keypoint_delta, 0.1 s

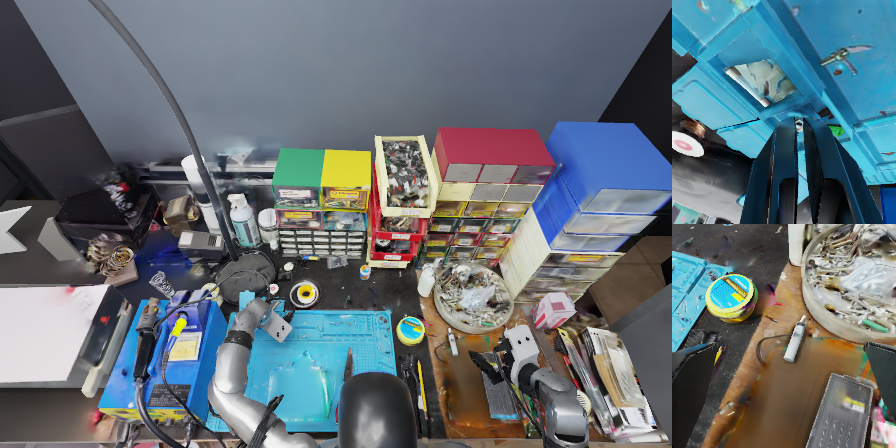R 342 772 300, -34 58 74, 93 7 37, 82. L -205 918 440, -13 94 33, -59 20 -78, 4. Camera 935, 0 76 65, 100 0 0

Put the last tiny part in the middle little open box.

R500500500500500500500500500 L499499501490502491504497511
